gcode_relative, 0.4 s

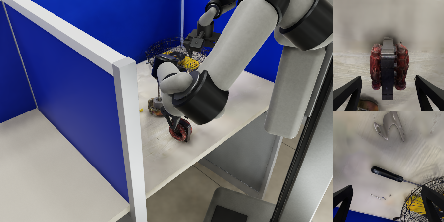R 307 -170 172, 0 0 -100, 100 4 0, 89. L 286 89 72, 0 0 -100, 26 96 0, 69. Camera 0 807 715, 33 -71 -62, -91 -42 0

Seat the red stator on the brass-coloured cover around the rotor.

T2 G91 G1 X0.0 Y0.3 Z-7.3 A0.0 B0.0 C0.0 S69.8
